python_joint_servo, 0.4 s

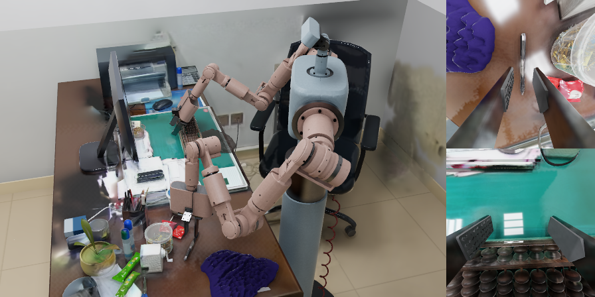R joints -62 74 99 -88 25 88 -25, 629 -381 34, 51 16 -84, 31 -95 1, 82. L joints -119 -90 131 -113 -18 137 -130, 402 327 60, 2 12 -99, 99 -16 0, 27. Camera 111 1554 1274, 12 -82 -56, -99 -14 0
right.servo_j([-1.090, 1.295, 1.720, -1.533, 0.439, 1.535, -0.438])
right.gripper.move(0.082)
left.servo_j([-2.071, -1.566, 2.286, -1.964, -0.308, 2.386, -2.274])
left.gripper.move(0.027)

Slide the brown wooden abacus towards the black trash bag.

right.servo_j([-1.011, 1.274, 1.734, -1.615, 0.452, 1.701, -0.399])
left.servo_j([-2.065, -1.563, 2.278, -1.965, -0.310, 2.381, -2.274])
left.gripper.move(0.028)
